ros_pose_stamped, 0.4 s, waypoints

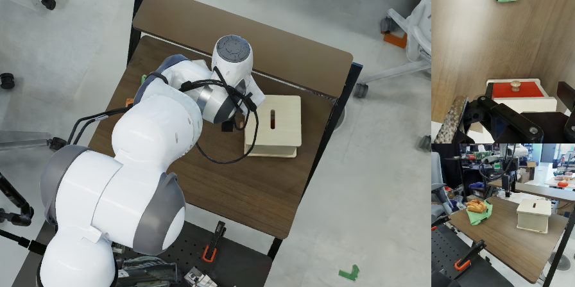R 635 -6 160, -1 1 -100, 92 39 0, 89. Camera 173 -187 1412, 28 13 -95, 43 -90 0
pose: {position: {x: 0.6353, y: -0.0061, z: 0.1598}, orientation: {x: -0.551, y: -0.835, z: -0.002, w: 0.006}}
gripper: {position: 0.0886}

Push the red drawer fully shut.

pose: {position: {x: 0.6361, y: -0.0075, z: 0.1594}, orientation: {x: -0.554, y: -0.833, z: -0.002, w: 0.005}}
gripper: {position: 0.0885}
